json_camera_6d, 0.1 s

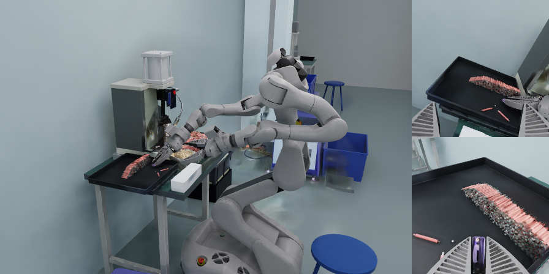R -266 134 1945, -67 72 -19, -54 -30 79, 18. L -90 73 1681, -86 23 46, 23 -62 75, 119. Camera 825, 0 -94 -34
{"right": {"position": [-0.266, 0.134, 1.945], "rotation": [-0.507, -0.632, -0.586, -0.539, -0.298, 0.788], "gripper": 0.018}, "left": {"position": [-0.090, 0.073, 1.681], "rotation": [-0.460, -0.746, -0.482, 0.227, -0.623, 0.748], "gripper": 0.119}}

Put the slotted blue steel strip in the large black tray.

{"right": {"position": [-0.267, 0.144, 1.946], "rotation": [-0.506, -0.635, -0.583, -0.541, -0.293, 0.789], "gripper": 0.014}, "left": {"position": [-0.090, 0.073, 1.681], "rotation": [-0.460, -0.746, -0.482, 0.227, -0.623, 0.748], "gripper": 0.119}}
